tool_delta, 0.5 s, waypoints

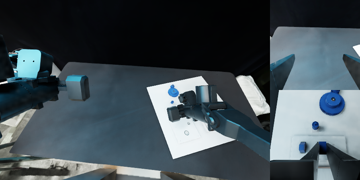R 224 494 211, -13 85 51, 97 0 25, 9. L -207 258 203, 6 64 77, 100 0 -7, 85. Camera 541, 0 84 55, 100 0 0

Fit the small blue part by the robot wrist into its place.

R497500503501500499493 L500500500500500500501
